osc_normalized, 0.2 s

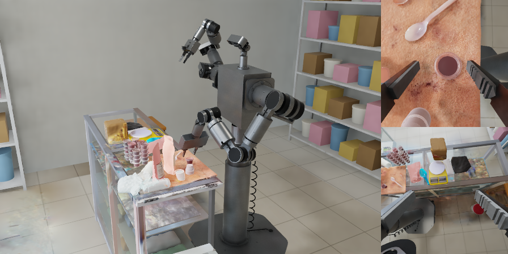R 179 -515 483, 58 2 -82, -1 -100 -3, 78. L 342 59 68, 7 -47 -88, -99 -14 0, 61. Camera 952 1736 877, -32 -88 -34, -94 35 0

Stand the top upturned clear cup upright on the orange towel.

[0.000, 0.000, 0.000, 0.000, 0.000, 0.000, -0.99, 0.079, 0.156, 0.036, -0.433, -0.089, 0.172, -0.53]
